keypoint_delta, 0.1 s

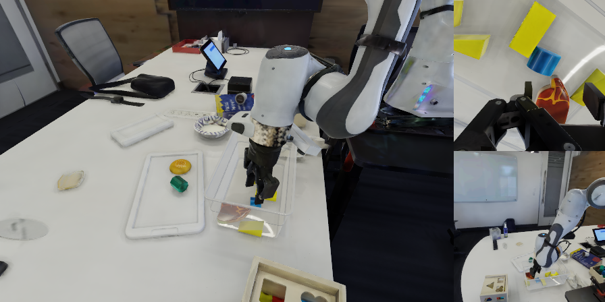R 70 442 411, -10 99 -3, 29 0 -96, 58. Camera 510, 0 60 80, 100 0 0

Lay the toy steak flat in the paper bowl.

R487504490493500503493500494
